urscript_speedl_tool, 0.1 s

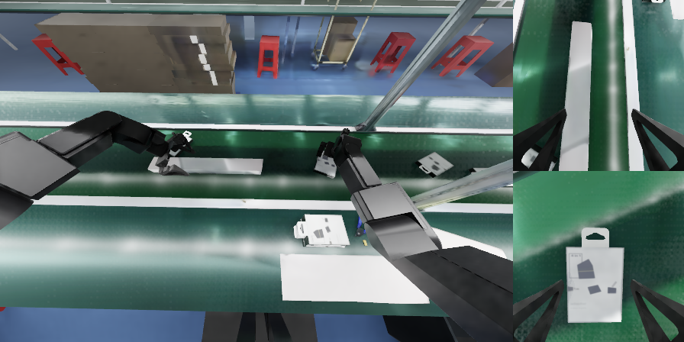R 352 550 395, 15 94 31, 91 -1 -41, 99. L -253 452 303, 58 82 0, 0 0 -100, 98. Base. Camera 590, 0 86 51, 100 0 0

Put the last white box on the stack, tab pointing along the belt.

speedl(in_tool([-0.004, 0.000, 0.004, 0.04, -0.01, 0.04]), a=5) # right
rq_move(0) # right
speedl(in_tool([0.000, 0.000, 0.000, 0.00, 0.00, 0.00]), a=5) # left
rq_move(0) # left
set_base([0.000, 0.000, 0.00])
